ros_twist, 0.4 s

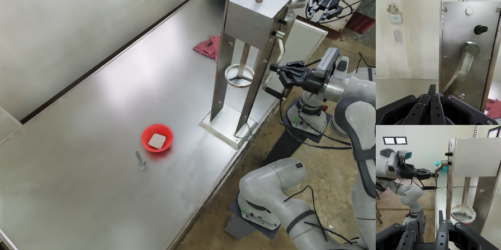R 168 -254 624, 7 96 -28, 100 -7 0, 30. L 191 55 605, 99 -3 -15, -3 -100 0, 0. Camera 86 706 1198, 31 -42 -85, -81 -58 -1

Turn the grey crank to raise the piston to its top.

right_twist: {linear: {x: 0.000, y: 0.000, z: 0.000}, angular: {x: 0.00, y: 0.00, z: 0.00}}
right_gripper: {position: 0.030}
left_twist: {linear: {x: -0.005, y: -0.125, z: -0.043}, angular: {x: 0.00, y: 0.00, z: 0.00}}
left_gripper: {position: 0.000}
